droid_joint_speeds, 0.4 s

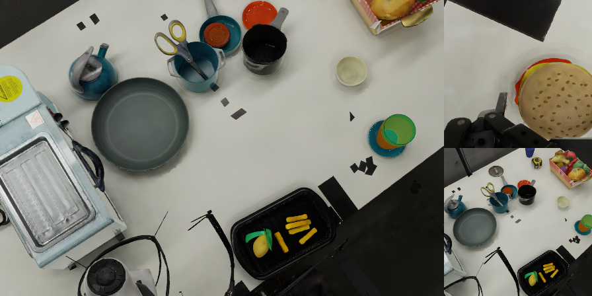R joints -11 14 31 -148 21 157 64, 385 191 34, -12 24 -96, 89 45 0, 88. Camera 315 -61 1281, 19 -14 -97, -60 -80 0

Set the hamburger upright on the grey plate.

[-0.01, 0.00, 0.01, 0.00, 0.00, 0.00, 0.00, 0.00]
